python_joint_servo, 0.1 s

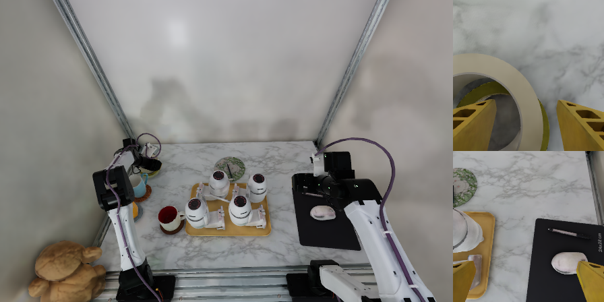R joints 2 59 67 -56 0 -1, 281 -302 257, 65 1 -76, 1 -100 0, 93. L joints 18 139 114 -38 23 38, 564 412 43, 51 -26 -82, -43 -90 2, 55. Camera -116 -2 841, 69 1 -72, -1 -100 -2
right.servo_j([0.028, 1.036, 1.163, -0.984, -0.001, -0.011])
right.gripper.move(0.093)
left.servo_j([0.323, 2.433, 1.997, -0.666, 0.409, 0.659])
left.gripper.move(0.055)

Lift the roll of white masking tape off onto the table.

left.servo_j([0.321, 2.438, 2.003, -0.668, 0.423, 0.665])
